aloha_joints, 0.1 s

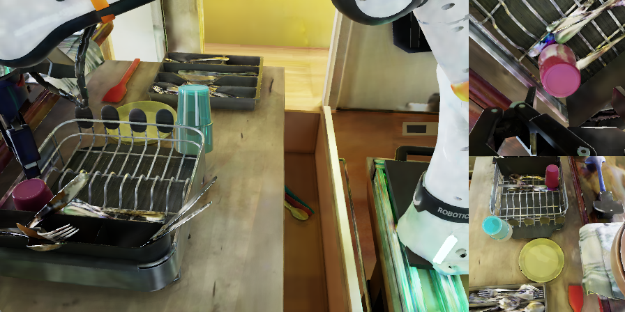R joints 11 36 -1 -70 1 109 -37, 731 127 201, 3 0 -100, -72 70 -2, 77. Camera 339 601 636, 9 -77 -63, -99 -11 0
[0.186, 0.633, -0.020, -1.226, 0.012, 1.900, -0.640, 0.91]

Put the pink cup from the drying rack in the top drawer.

[0.181, 0.696, -0.014, -1.119, 0.017, 1.828, -0.657, 0.91]
